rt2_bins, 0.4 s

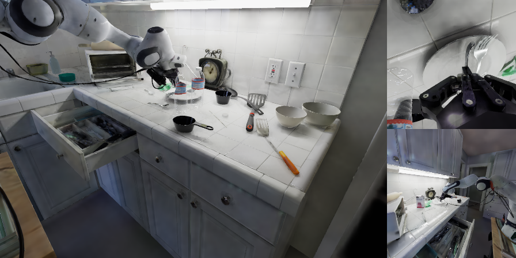R 874 37 49, 46 11 -88, 20 95 22, 3. Camera 140 -759 396, 64 60 -47, 69 -73 1

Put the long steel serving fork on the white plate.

0 128 128 128 128 128 127 186
